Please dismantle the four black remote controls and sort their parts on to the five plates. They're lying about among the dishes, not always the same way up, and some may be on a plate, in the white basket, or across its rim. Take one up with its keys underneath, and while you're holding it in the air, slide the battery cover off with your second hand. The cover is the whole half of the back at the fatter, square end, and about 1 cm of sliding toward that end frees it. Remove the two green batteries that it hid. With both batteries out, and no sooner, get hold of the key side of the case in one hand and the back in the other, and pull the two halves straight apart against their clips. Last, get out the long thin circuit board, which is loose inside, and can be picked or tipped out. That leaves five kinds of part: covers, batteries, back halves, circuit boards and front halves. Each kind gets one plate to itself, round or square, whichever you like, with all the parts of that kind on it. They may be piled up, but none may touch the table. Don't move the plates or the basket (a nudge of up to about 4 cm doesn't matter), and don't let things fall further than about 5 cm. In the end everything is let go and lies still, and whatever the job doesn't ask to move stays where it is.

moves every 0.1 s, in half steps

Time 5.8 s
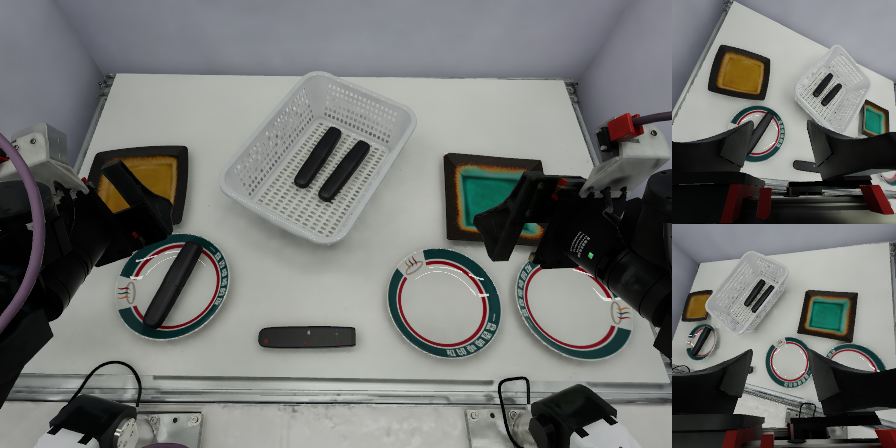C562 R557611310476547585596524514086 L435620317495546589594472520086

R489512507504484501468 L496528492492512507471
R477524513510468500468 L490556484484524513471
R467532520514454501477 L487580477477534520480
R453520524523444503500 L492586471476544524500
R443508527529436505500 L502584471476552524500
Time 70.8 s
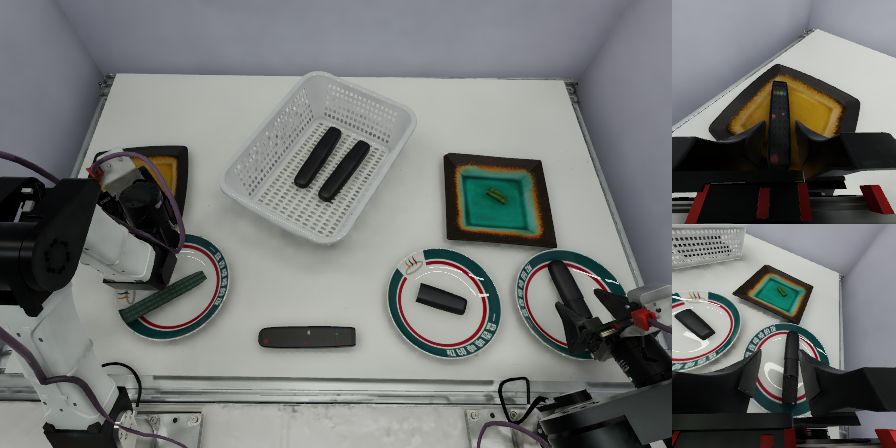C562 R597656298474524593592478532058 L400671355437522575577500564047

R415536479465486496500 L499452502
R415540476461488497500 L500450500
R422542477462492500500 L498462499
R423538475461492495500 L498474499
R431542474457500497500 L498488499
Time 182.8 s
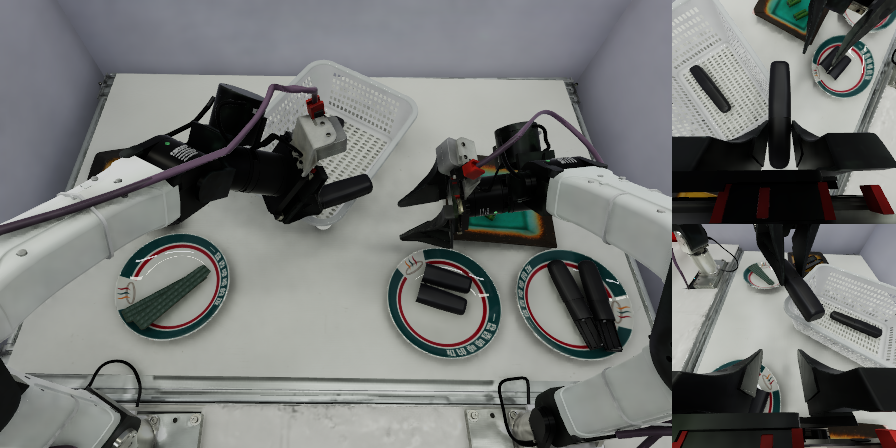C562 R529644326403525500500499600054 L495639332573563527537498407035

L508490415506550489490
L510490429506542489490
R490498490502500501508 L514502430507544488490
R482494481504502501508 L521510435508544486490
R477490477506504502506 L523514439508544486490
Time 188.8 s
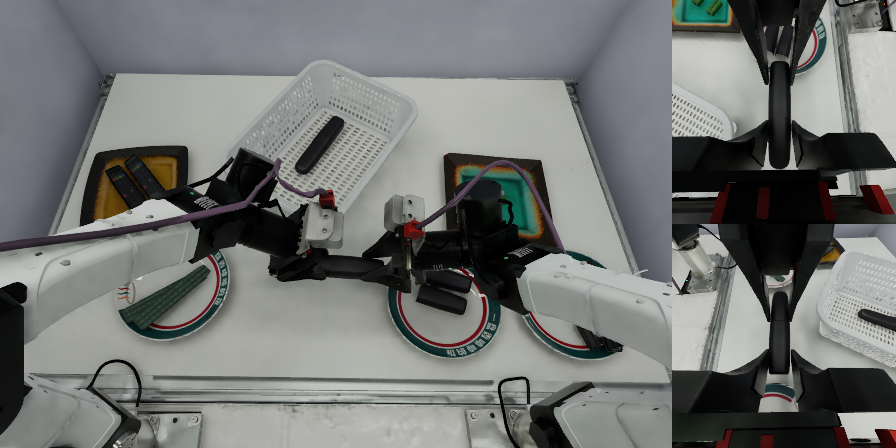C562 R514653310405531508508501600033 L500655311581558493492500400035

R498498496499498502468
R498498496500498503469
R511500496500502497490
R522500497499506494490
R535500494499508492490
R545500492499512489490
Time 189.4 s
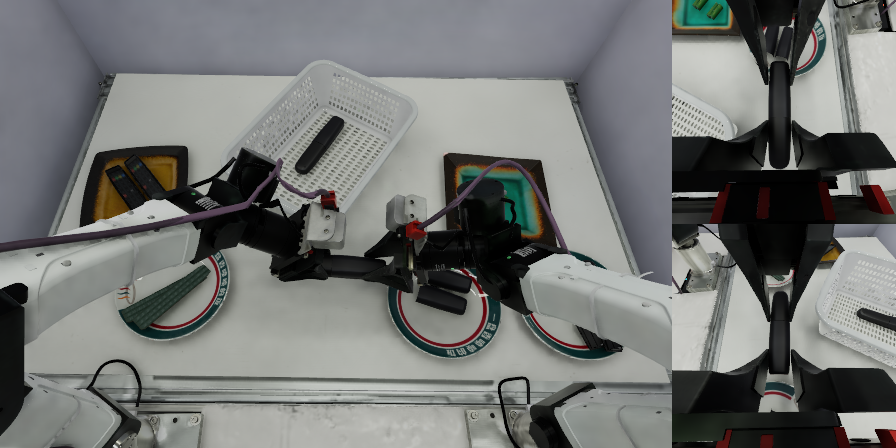C562 R515652310406532508509500600033 L501654311582557493491501400035

R557502489498516483490 L494502501
R564508487495518478490 L490508497
R572514483493520474490 L482516496495496506490
R580520482489524471490 L474522497493494509490
R589526481488526467490 L464530497489492514490
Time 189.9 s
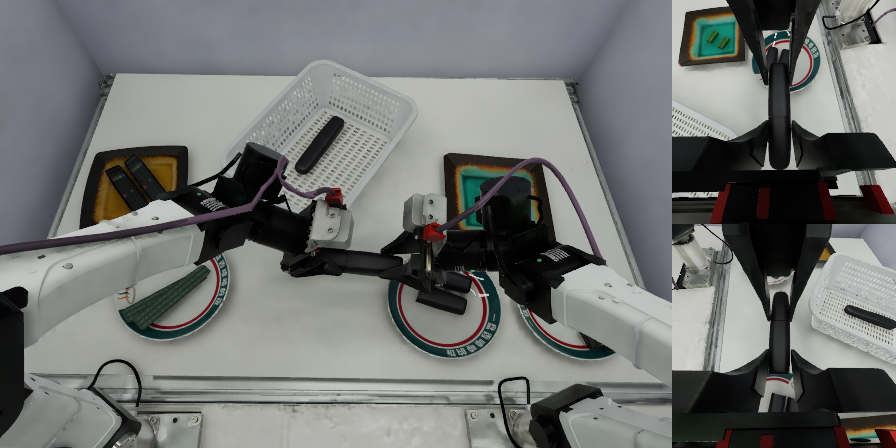C562 R521646308408535514513494599033 L507649310587549490485507401035

R597532477484528465490 L456540498488488519490
R605540473483530461490 L447550499486484524490
R608548470479532458490 L437562499482482529490
R606558469478534457490 L427572499481478534490
R605564471475536455490 L416580503479476537490
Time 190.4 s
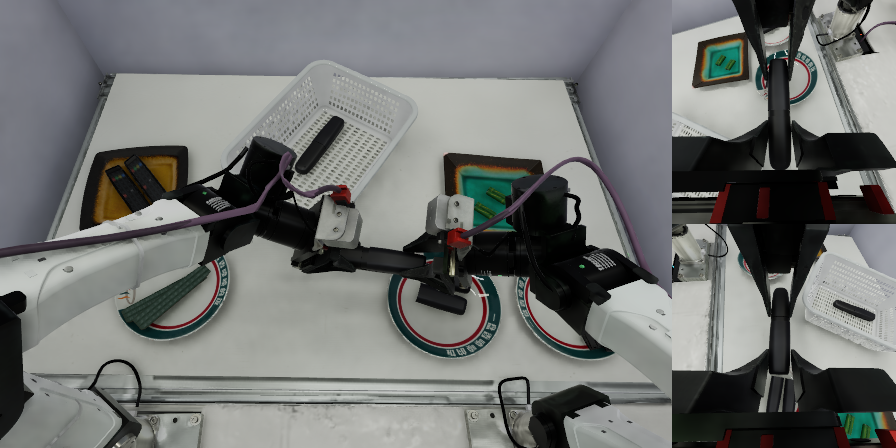C562 R531642307412542523520490597033 L508646311588547490484509402035

R599568474473534456490 L413584503477474538490
R564546471484518469490 L457550487487490520490
R544526476489510479490 L489526476493502509490
R535510484497508485490 L500512480496506502490
R531502489500508487490 L509498489500506497490
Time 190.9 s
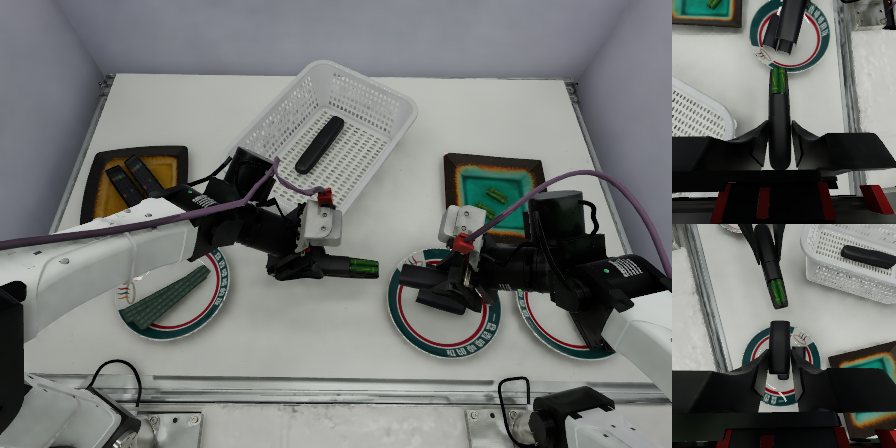C562 R541649303423558527530497595033 L498656311580559494493499400035

R529498492501508488490 L509494495501504496490
R525496494503506490490 L507494498
R520496498502506491490 L506494499
R514498498502504494490 L506494499
R512498501502502494490 L506494499
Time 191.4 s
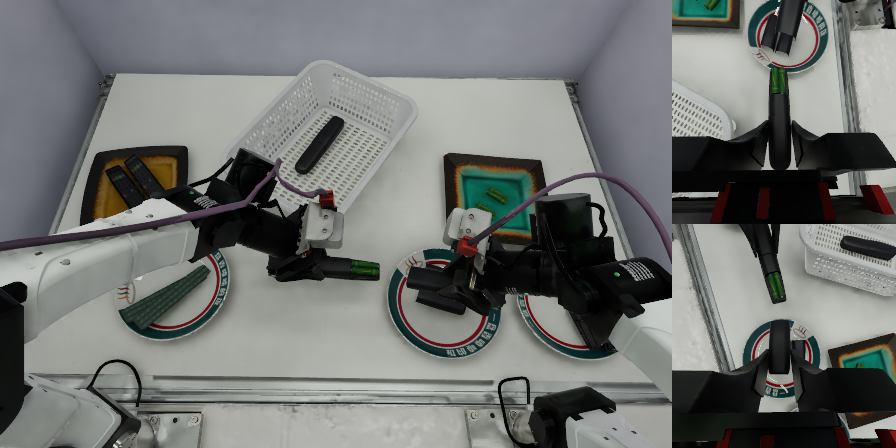C562 R543649302426561528532496595033 L499656311580559493492499400035

R510498500504502495490 L506494499
R509498502504502495490 L504494501
R507498501 L504496501
R506500502 L503496500
hold
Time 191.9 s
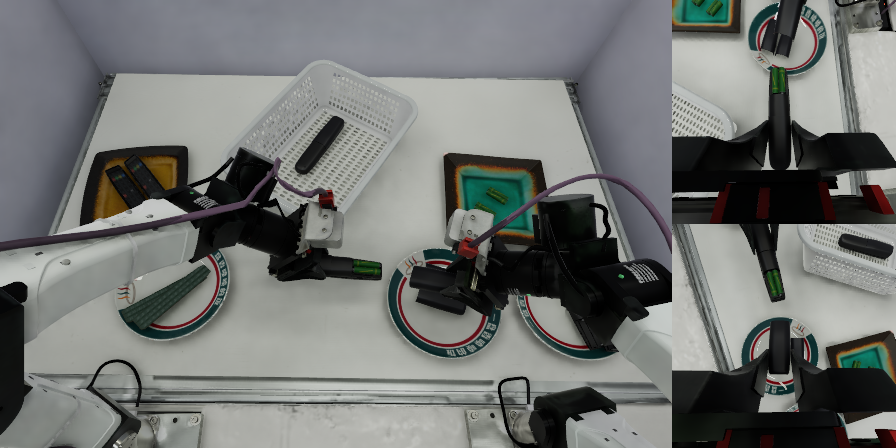C562 R545648302427562529533494594033 L500655311581558493492500400035

hold
hold
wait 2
R501504488501500511490
R505510478504500524490
R506530467506498535490
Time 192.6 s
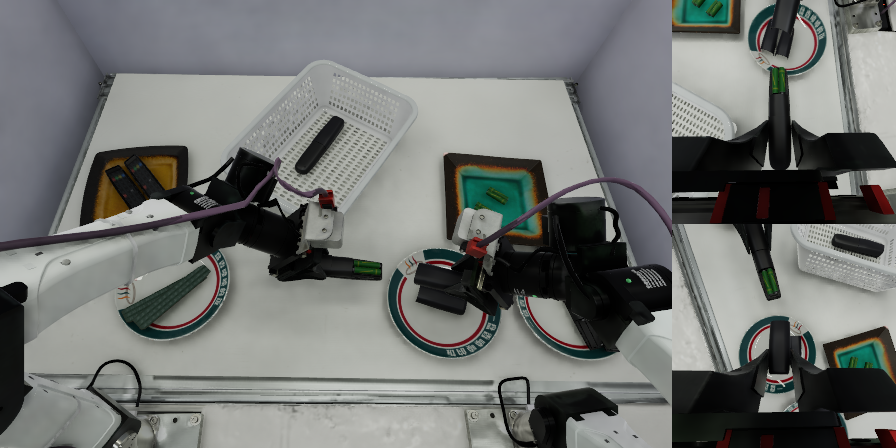C562 R547649302426559533536493593033 L500655311581558493491500400035

R502554453505492545490
R494564449509488550490
R490560451514486554490
R482530465517484544490
R480522474517484536490
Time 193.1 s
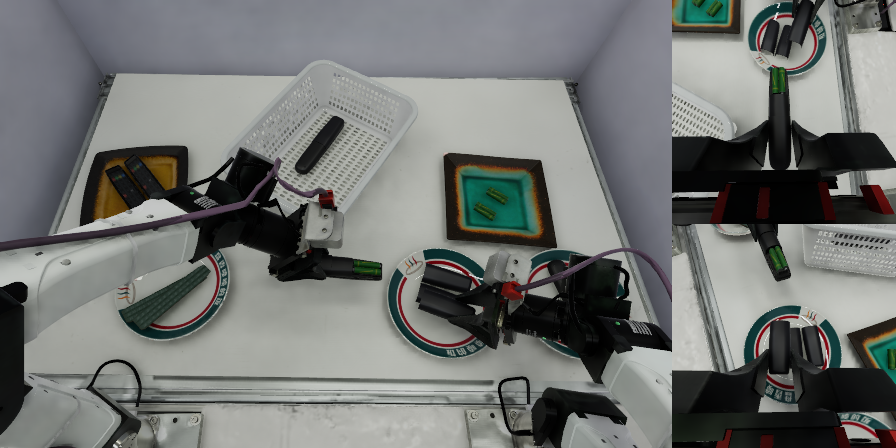C562 R550661295416541536540500592033 L500655311581558493492500400035

R480520480516484531490
R485534473512488530490
R487528474509490525490
R485520480511490519490
R483510486512490514490
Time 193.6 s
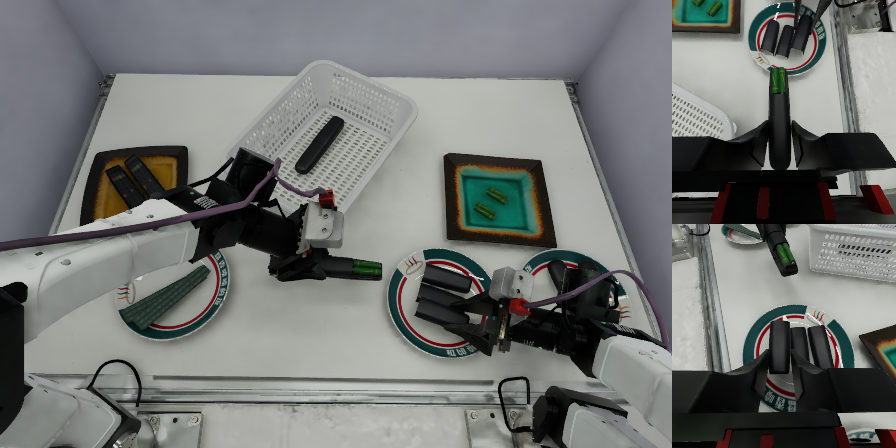C562 R550667294411531535536500593033 L500655311581558493492500400035

R486514486507492513490
R486514482503494512490
R486514482501494511490
R485514480501496511490
R486516479501496511490
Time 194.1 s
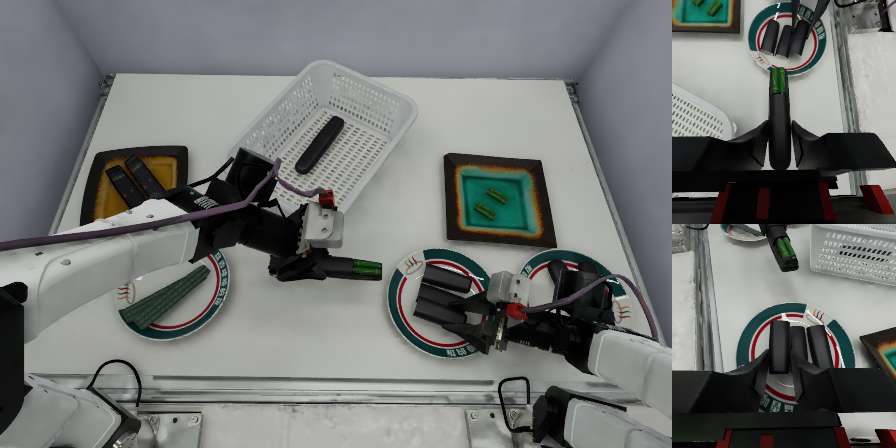C562 R550670294411530534535497594033 L500655311581558493492500400035

R485516478499496512490
R486508479499496512490
R486502479499496512490
R486498476496496512490
R484498475494496513490
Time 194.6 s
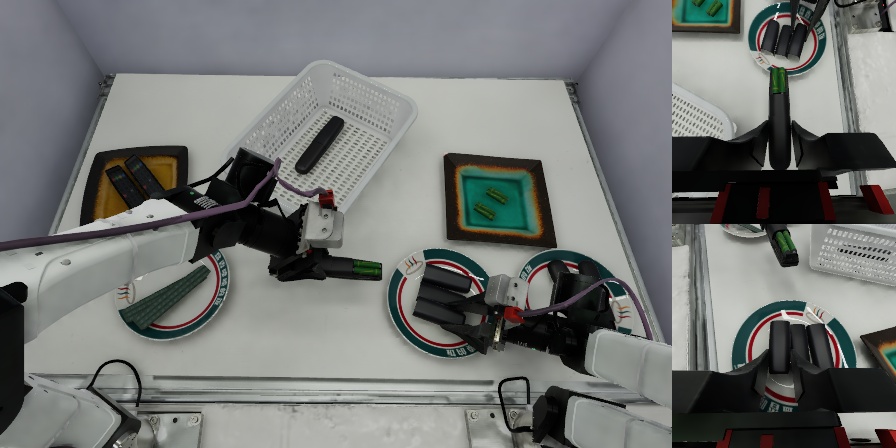C562 R550672295411529535535495593033 L500655311581558493492500400035

R484500472493496512490
R484500472493496512490
R486500476493496512490
R490498484495498509490
R495498493496498505490
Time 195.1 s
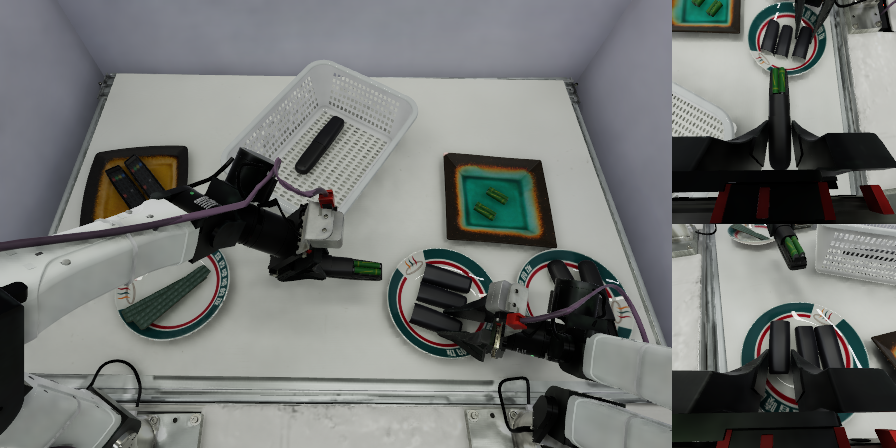C562 R548672292409526533534499594033 L500655311581558493492500400035

R498498496
hold
hold
hold
hold
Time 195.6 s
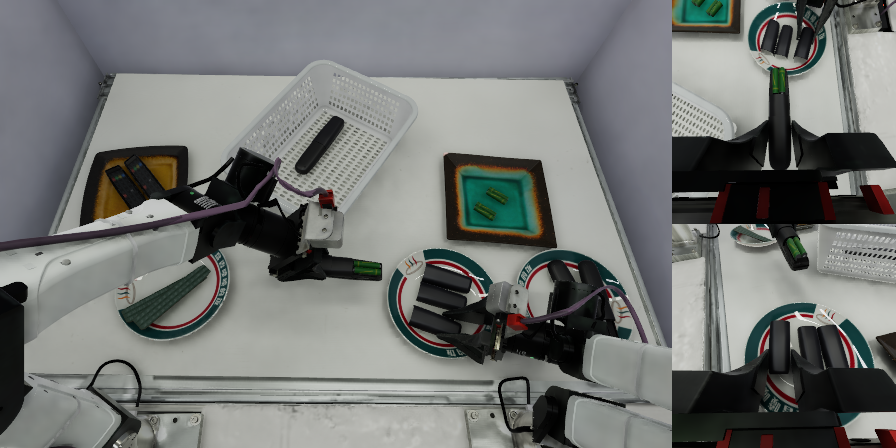C562 R548672291409525532534501594033 L500655311581558493492500400035

R502498504
R502498507
R502498507
R502498507
R502498507504500498514 L499498502500500490490
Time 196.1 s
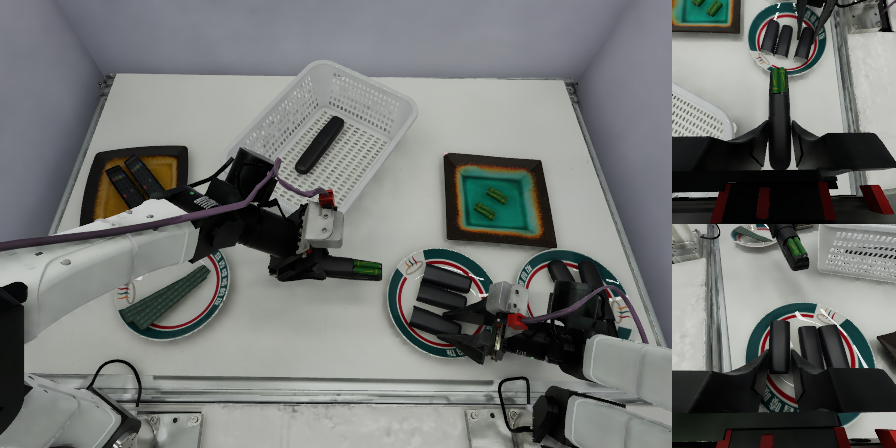C562 R548672291409525532534501594033 L500655311581558493492500400035

R502500507504500498512 L498494503499500482490
R502484504503500500512 L500490503498500473490
R502468504 L503480505499500469490
R495442503 L507474511504500472490
R487424497499498502500 L510472510505502478490
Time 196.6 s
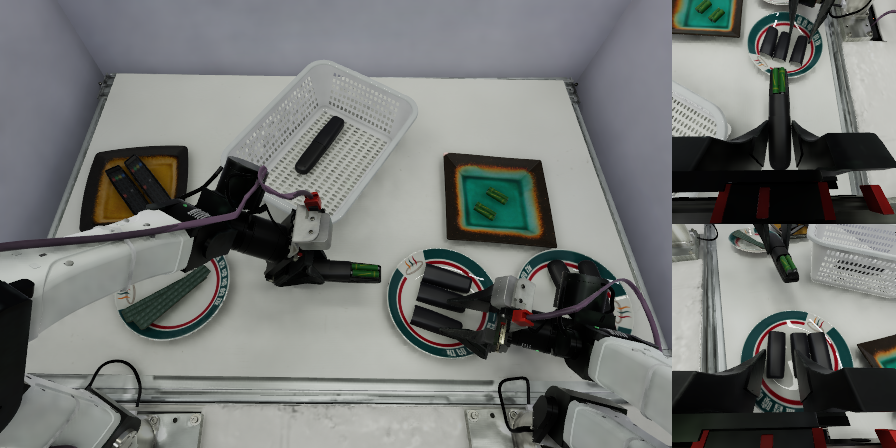C562 R548665294409524534533492594044 L499656310586550492492497400035

R471422495492494507480 L508476509505502484490
R461428497483492509480 L505480507504502488490
R456434501479492511485 L502486507503500492490
R469456506478498508500 L501488506502500494490
R470452522488500506500 L499490504
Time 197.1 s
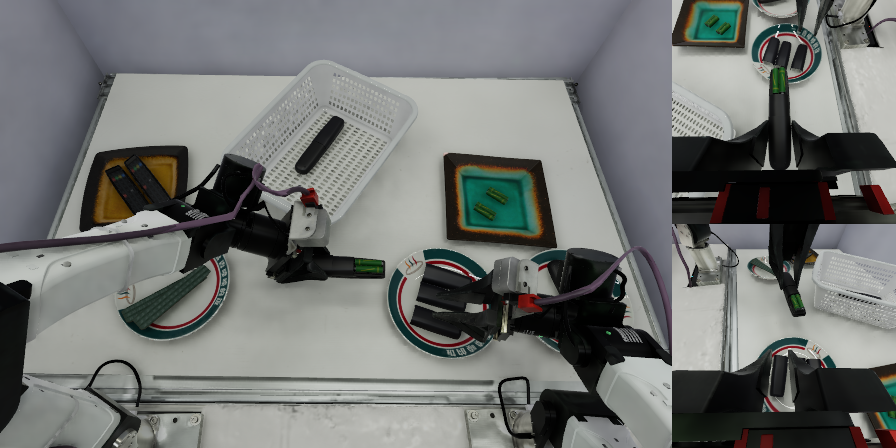C562 R541651293405520525525495597025 L500654311589546493492499400035

R464446533495502506500 L499494502
R453434540501498506500
R466446540
R463450550505502507500
R454454555507502508500
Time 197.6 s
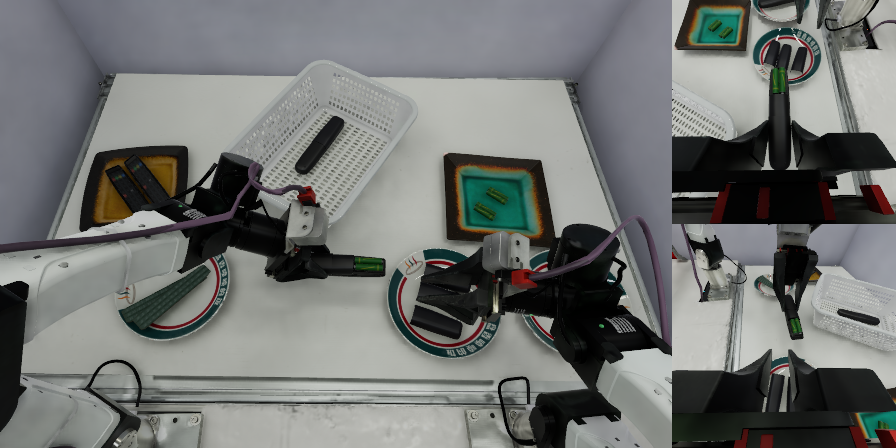C562 R533641297403515518518494598025 L500653311589545493492500400035

R448460553507498508500
R437460560511496511500
R435464566516498512500
R447470558516502512500
R452482554517502511500
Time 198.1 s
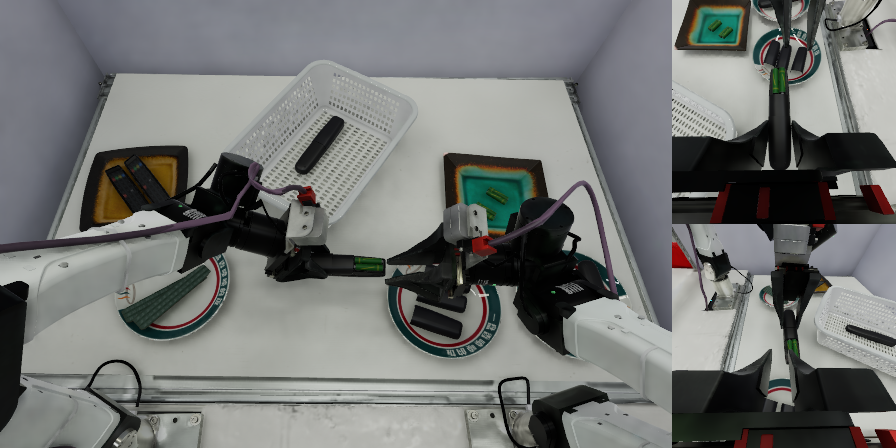C562 R522639303401511509508496600025 L500653311589545493492500400035

R459486552519504512500
R456494549517502511500
R467494542513504510500
R478494534509506507500
R488496529508508506500
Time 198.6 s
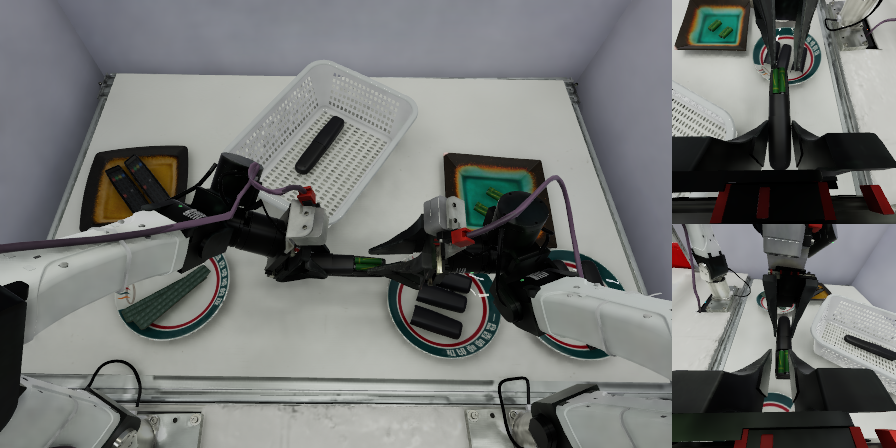C562 R516641307400507505505492600025 L500653311589545493492500400035

R490504525503510502500
R491510521499508502500
R491512521497508500500
R493512522497508500500
R494512521497508500500
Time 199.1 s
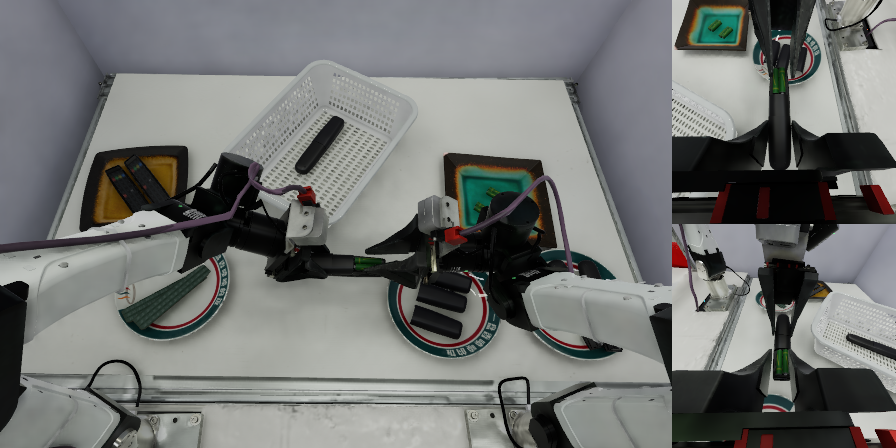C562 R515644308400508505504494600025 L500653311589545493492500400035

R494508518499508502500
R495504516500508500500
R495500516502508501500
R495498516502510501500
R498498516502510501500
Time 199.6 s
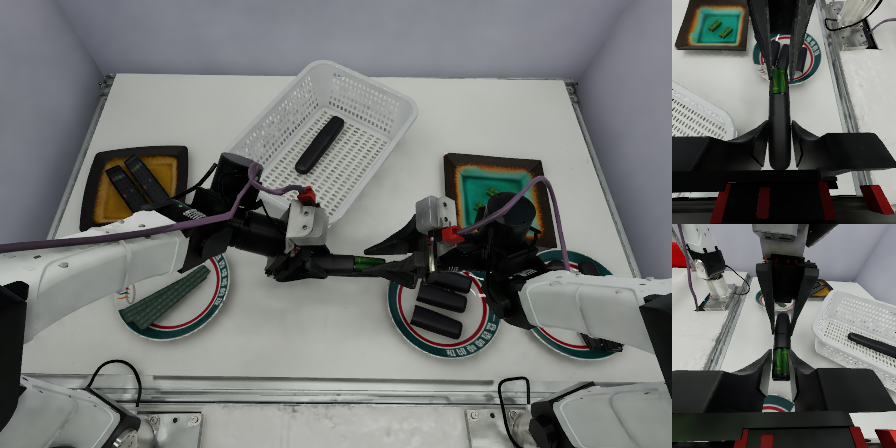C562 R515645309400508505504495600025 L500653311589545493492500400035

R498498516502510501500
R498498516500510500500
R497500513500508500500
R498500509
R498500506
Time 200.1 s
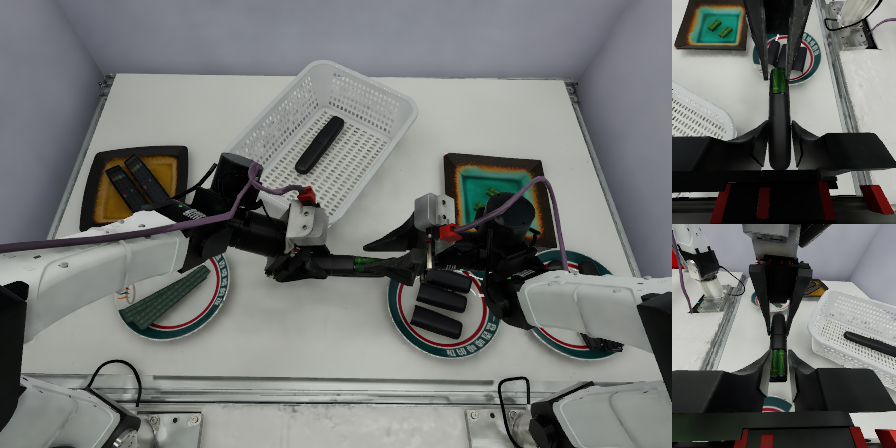C562 R514645310401508508508494600025 L500653311589545493492500400035

hold
hold
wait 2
R502506497498498499500
R502512494496498499500
R502516494494498498500
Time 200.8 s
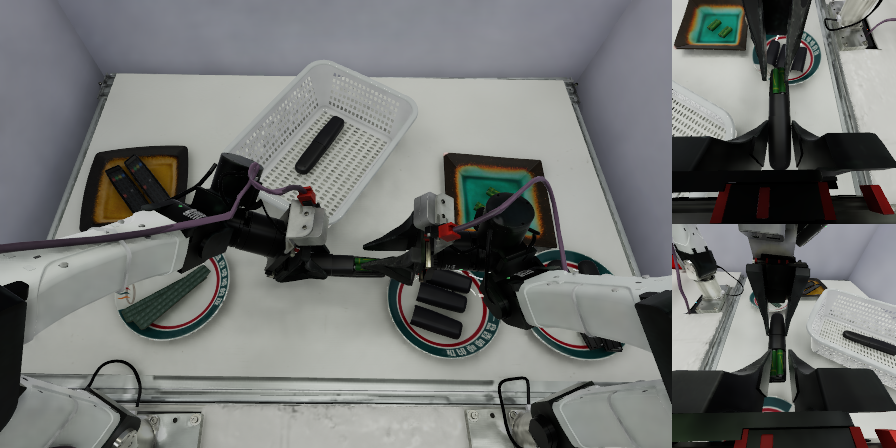C562 R514645311401508509509495599025 L500653311589545492492500400035

R502516494
R503510492
R503506492
R503504492
R503504492
R503504492
R503504492
R503504492
R502504494
R501504493
R501504493
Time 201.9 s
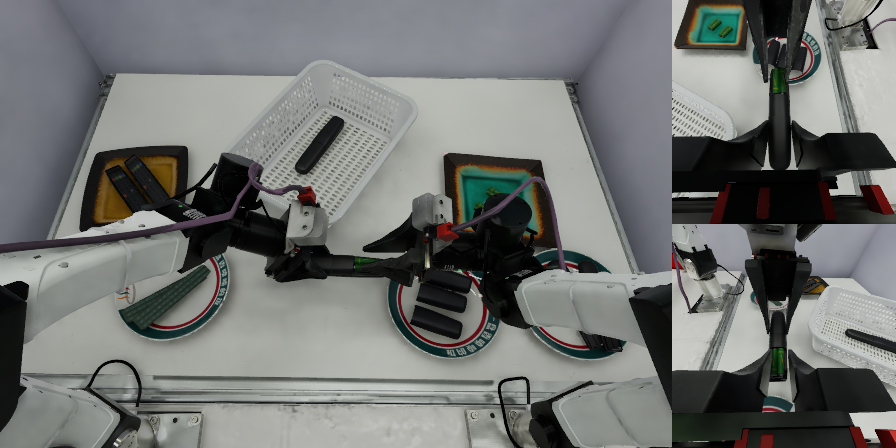C562 R514646311401508509508496600025 L500653311589545493492500400035

R502504494
R502504494
R502504497
hold
hold
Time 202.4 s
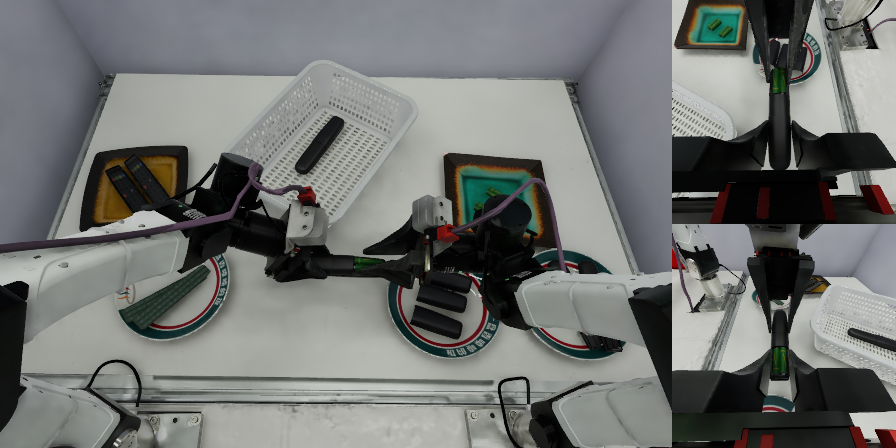C562 R514647310401509508508497600025 L500653311589545493492500400035

hold
R500506500498500499500
R500512500496500499500
R500512500
R500518500494500498500
R500522500494500498500
R500518500494500498500
R499514502
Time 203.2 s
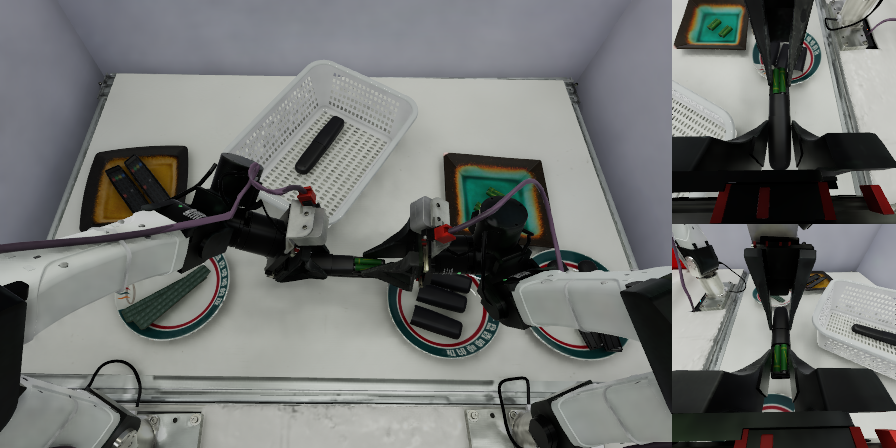C562 R514649309401510508508500600025 L500653311589545493492500400035

R499508502
R499508502
R500508503
R500508503498500499486
R499506502498500499485
R500504500498500499489 L503498502
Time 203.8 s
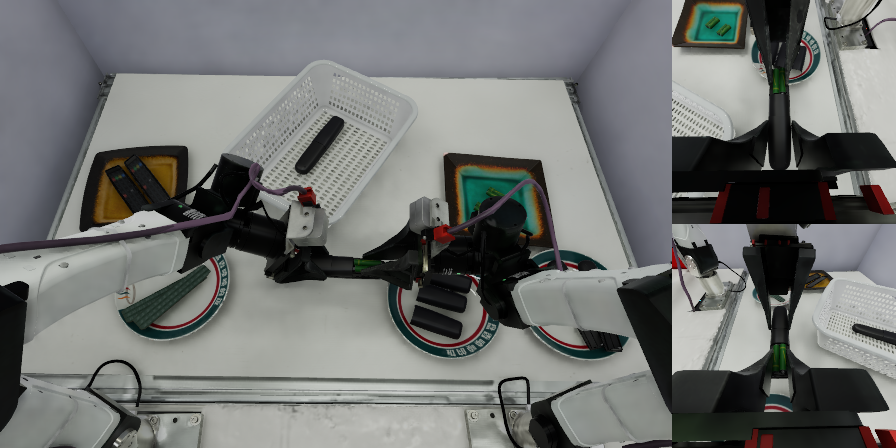C562 R514650309401510507508500600020 L500654310589545492492499400035

R500504500498500499491 L503498502
R502504501498502499491 L502498504
R500504500498500499491 L502498504
L502498504
L503498502
L502498504
L502498504
L502498504
L502498504
L502498504
L500498503
L503498502
L502498501
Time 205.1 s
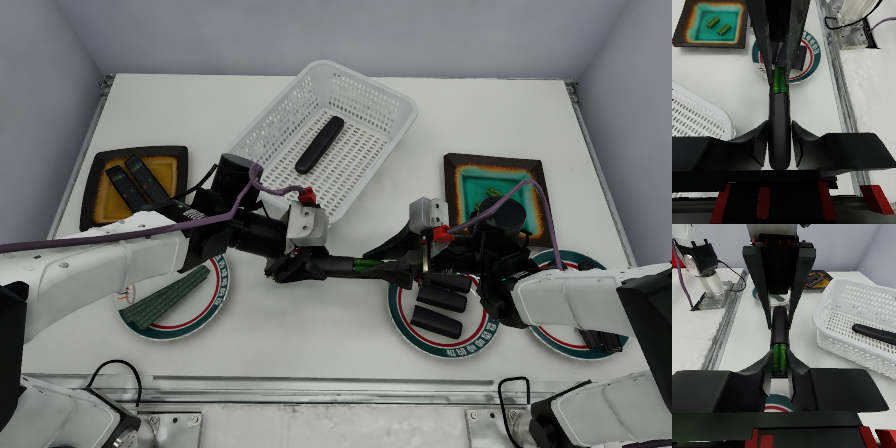C562 R514650310401510507507500600020 L500654310589545492492499400035

L502498501
hold
L502496501
L502496501
L502496501
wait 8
R500498497516500500490
R499494494531500499490
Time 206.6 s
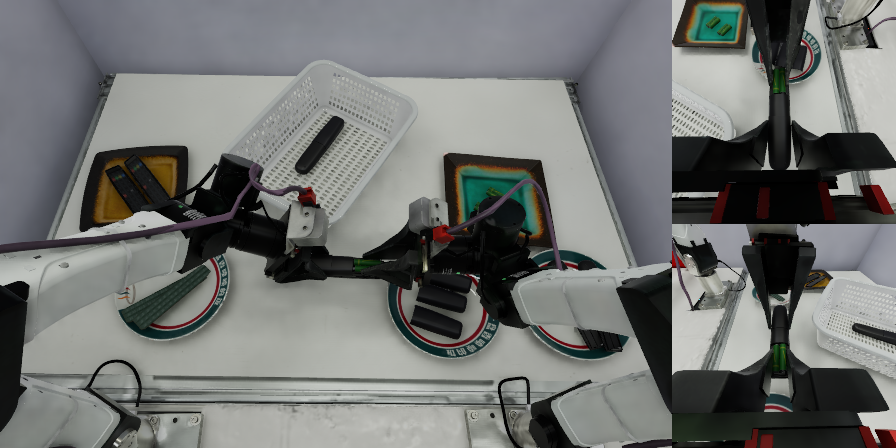C562 R514650310401510507507499600020 L500654311589545493492500400035

R501492493544500499490
R500488490555500498490
R500484490561500497490
R500482490564500497490
R499474492551500500490
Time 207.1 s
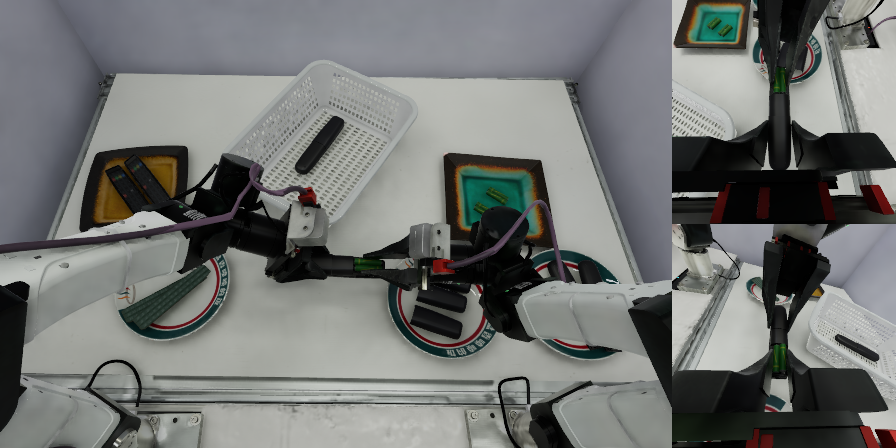C562 R514649309401511510507473596019 L500654311589545493492500400035

R499466494536500500490
R498458496524500501490
R497452495519498502490
R519450515512504504490 L497504498
R540450537508508506490 L496508499
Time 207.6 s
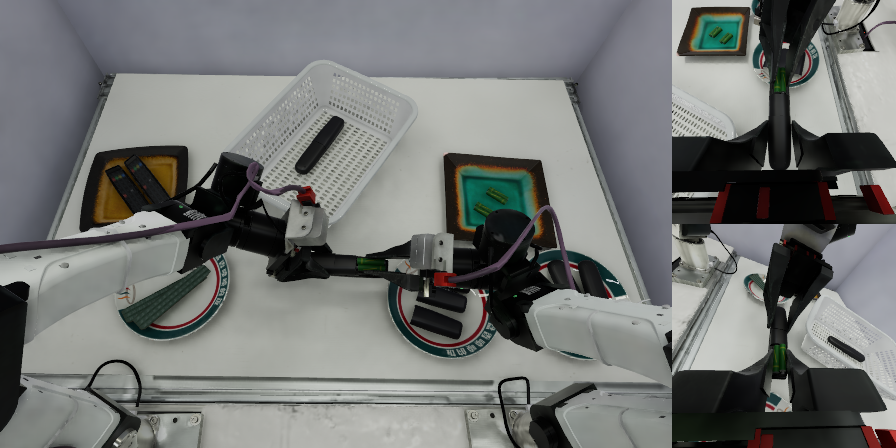C562 R516647308401512512507467594018 L501652311590542492490502401035

R551450548505510507490 L493510502498496506490
R565458559503516505490 L488516499494496508490
R578470566500522503490 L479528488487496513490
R590480576498528503490 L470540479480494515490
R578486569500528500490 L461552475475492519490
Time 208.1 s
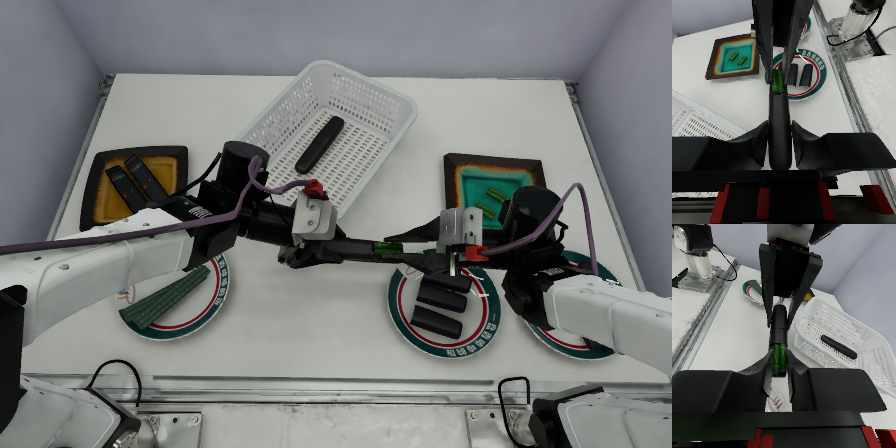C562 R525643315402510515512472595018 L505647314592538495489511401035

R586496581497536498490 L455560473471492521490
R563488565503522500490 L473544473480496515490
R562476570507518501490 L485534473486500512490
R553470559512512501490 L492524481491500508490
R549470554514508501490 L499512489
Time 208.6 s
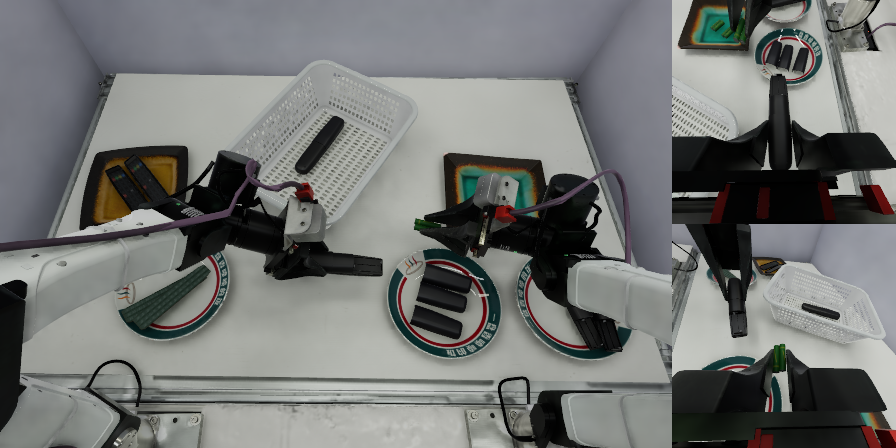C562 R540647326406515532530483594018 L499653312589544493493499400035

R550472552513506503490 L501504496
R563478562512510501490 L504500498
R550474552514508501490 L503498500
R546474552516506500490
R548476553516506500490
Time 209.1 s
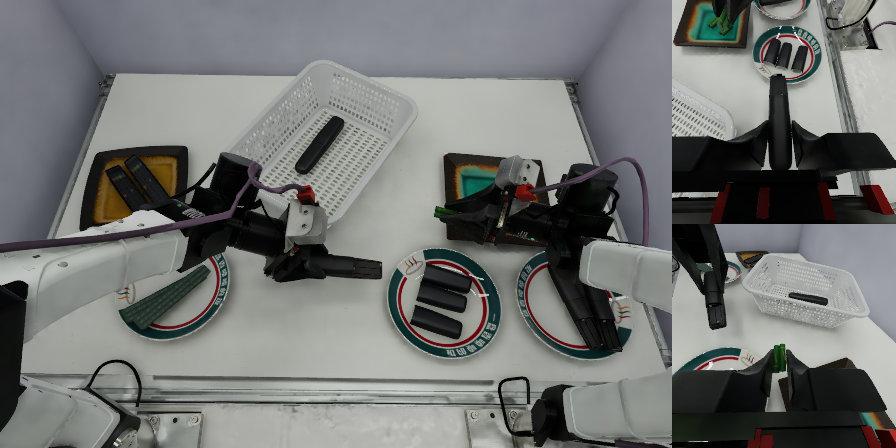C562 R549649334409516539538489592018 L499654311589545493493499400035

R565480566513510500490
R553478555514508498490
R550480552514506498490
R550482552514506498490
R564488564511510499490
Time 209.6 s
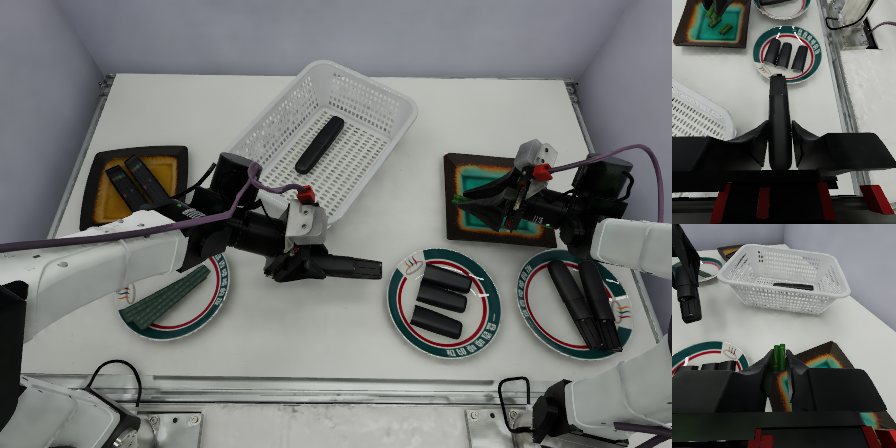C562 R560653342413518546546495588018 L499654311589545493493499400035

R553484552514508498490
R552484554515508497490
R552486556514508496490
R568492569514512496490
R557488557514510496490
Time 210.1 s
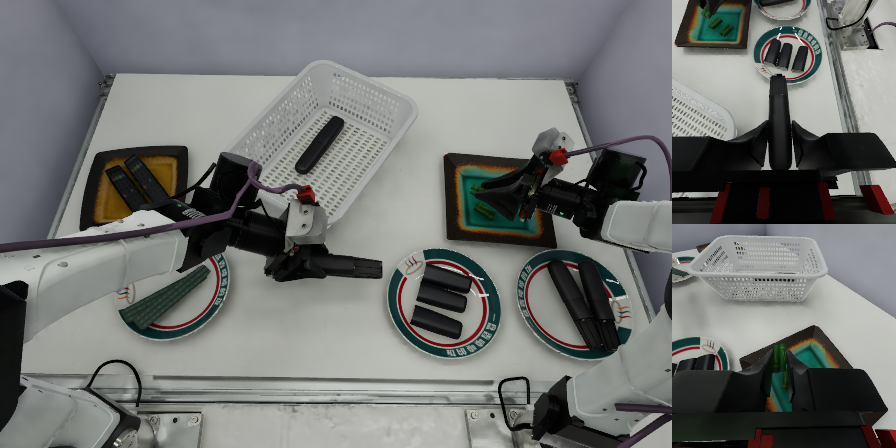C562 R570657350417520553554501584018 L500653311589545493493499400035

R558492556512510494490
R560494560512510494490
R573500573511514493490
R560496560513512493490
R552502551512512491490
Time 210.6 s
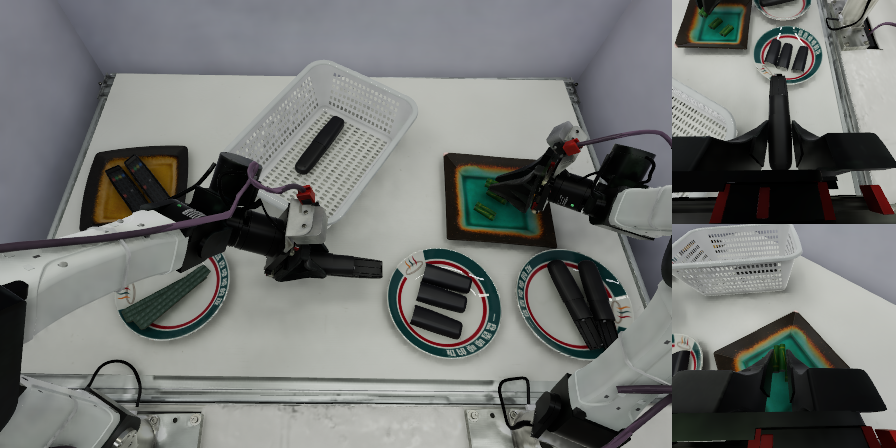C562 R580663357421522557560506580018 L500653311589545493493500400035

R542502546515508491490
R544502550515508491490
R546502549515510491490
R538488543517508491490
R529484538520506490490
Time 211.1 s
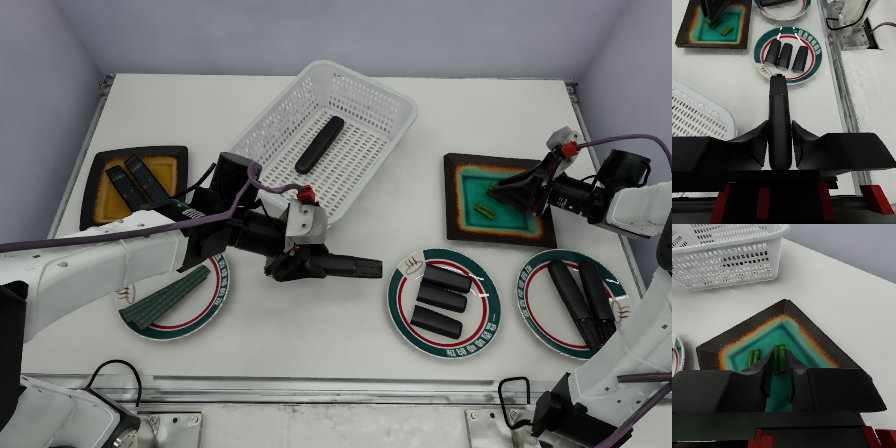C562 R584670360423524559562510578018 L500653311589545493493500400035

R524480537521504489490
R523482536523502490490
R521484535523502490490
R521490532520502490490
R521494529520504490490
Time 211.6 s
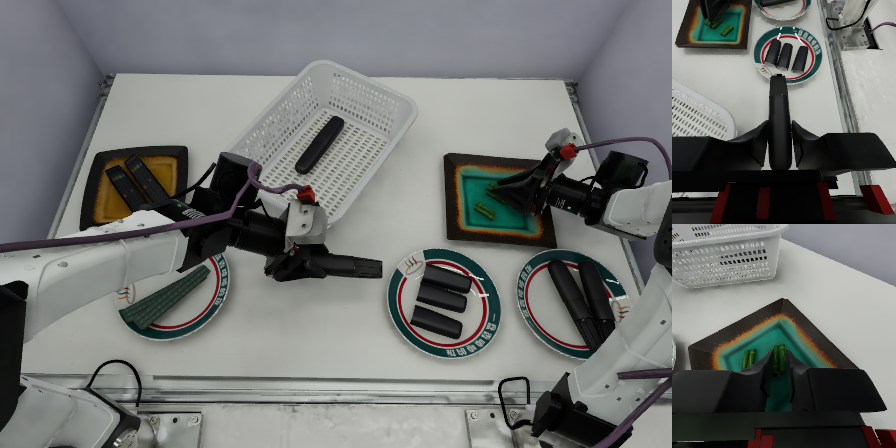C562 R584671361423523559562507578018 L500653311589545493493500400035

R521496529517504491490
R522496527516506490490
R521496525513506490490
R521496525511508489490
R521496525511508489490
R521496525511508489490
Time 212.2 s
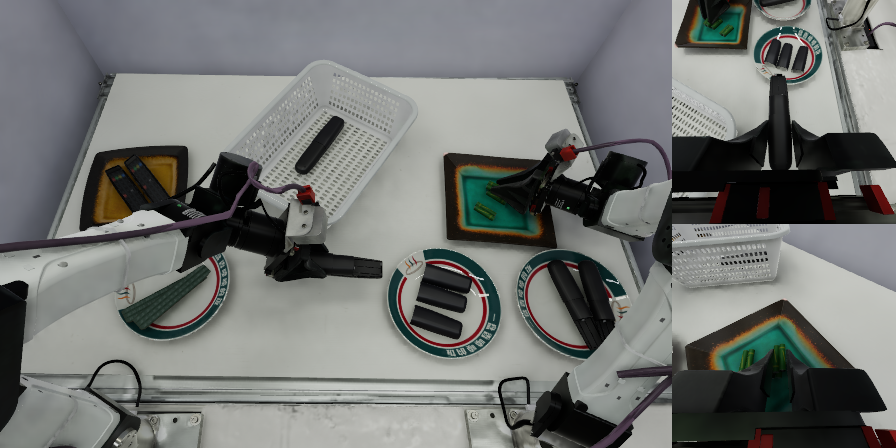C562 R584671361422521559561505579018 L500653311589545493493500400035

R523496523510508490490
R521494522510506490490
R516494518508506493490
R513494513507504495490
R508496506
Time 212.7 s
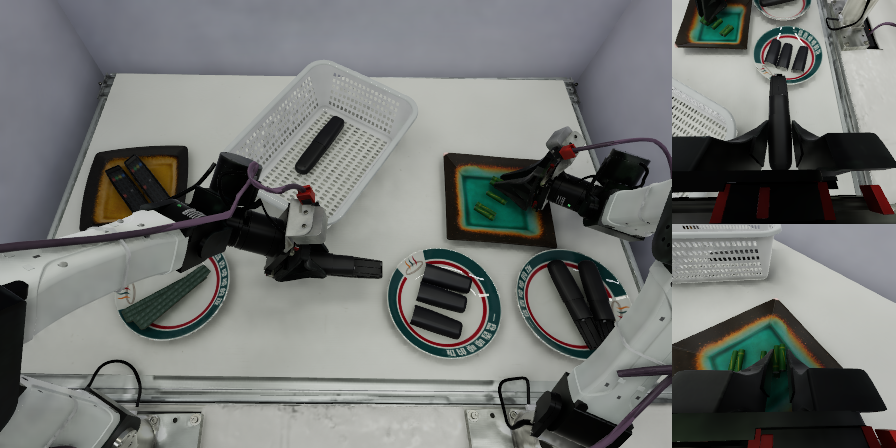C562 R586671364425522562564499577018 L500653311589545493493500400035

R503496502
R498496499
R497496498
R497496498
R497496498
R497496498
R497496498
R497496498
R497496498
R497496498
R497498498
R497498498
R496498499
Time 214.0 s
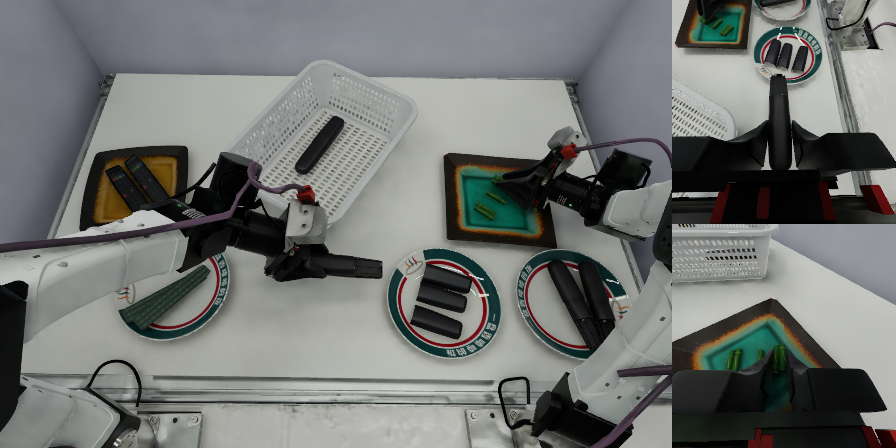C562 R587671365426522563564499576018 L500653311589545493493500400035

R496498499
R496498499
R496498499500498500519 L500500500501500493490
R496498499500498500519 L500500500500502487490
R492468497500498500517 L499500502499502482490
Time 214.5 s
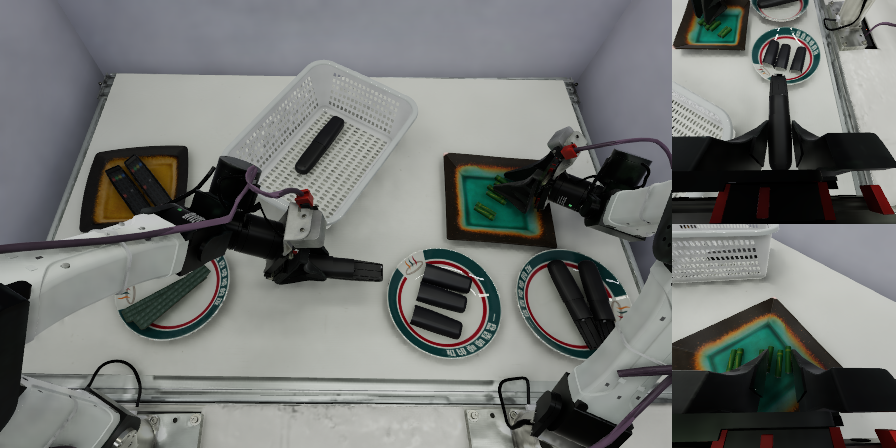C562 R587671364425522563564500577035 L500654310590543492491500400035

R488436499 L498494506499500479490
R488434499 L499492512498498483490
R469420488510492497500 L499496512498498486490
R451422474512488497500 L500496510497498488490
R431430458508484499500 L497502508497498488490
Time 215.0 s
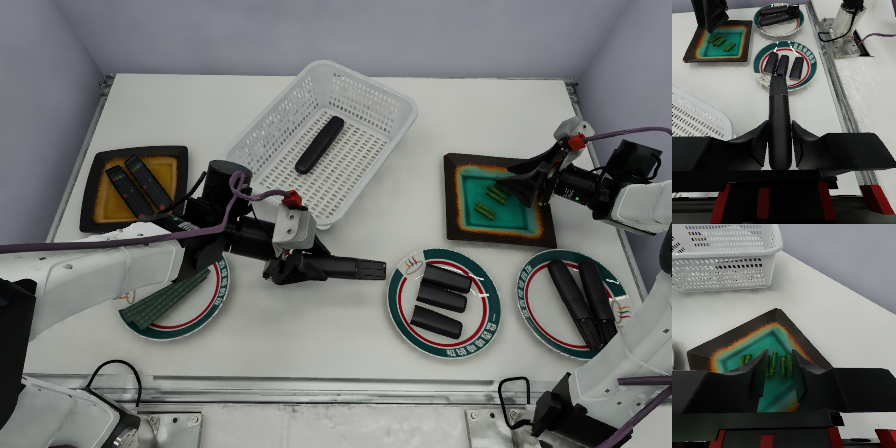C562 R584663363424522561563500578036 L500653310594534491490502401035

R437452458504486501500 L494506508495496491490
R433460455504484501500 L495506509496496492490
R433466450504484501500 L497506510495496493490
R421466438504482501500 L497508510493496492490
R431464448507484501500 L495508509492496494490
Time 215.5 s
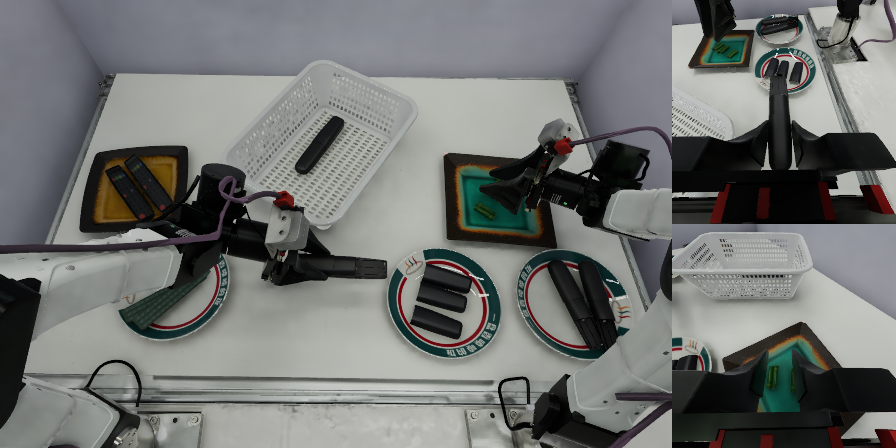C562 R572658355418520554555500584036 L500652310595529491490503401035

R432460451510484500500 L495512509492496494490
R432464451508486499500 L494512508492498494490
R422464441508484499500 L494512508493498492490
R433466452508486499500 L493512509494496495490
R438464456511488499500 L495512509494496498490
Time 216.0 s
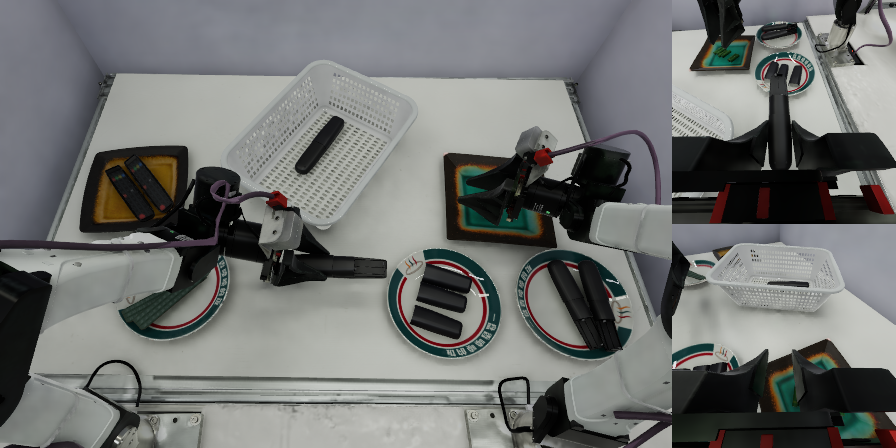C562 R560653346413518545546499589036 L500652310597524491490503401035

R436468455510488500500 L497510510496496499490
R425470443509486502500 L497512510494496501490
R436470455510488500500 L495514509494496501490
R439468457510490500500 L495514506493496502490
R441470459510490500500 L496508505
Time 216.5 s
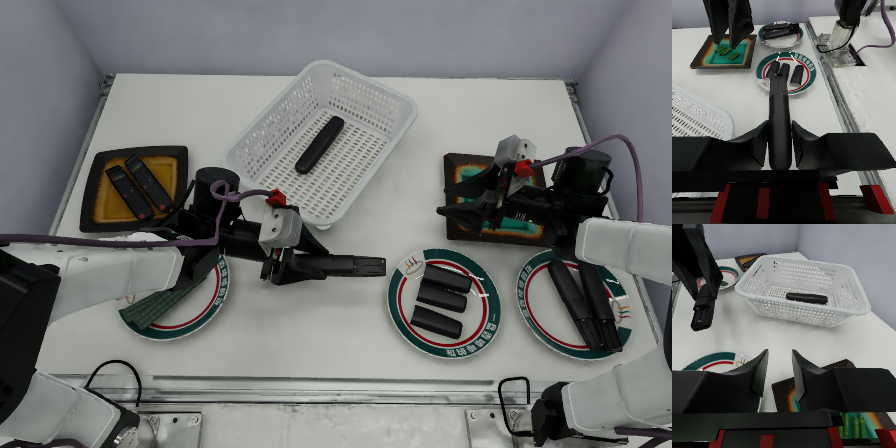C562 R548649338408516537537497593036 L499653311597524492491501400035

R430474447508488499500
R441478459508492499500
R444478461508494499500
R444482461508496499500
R433482452508494499500
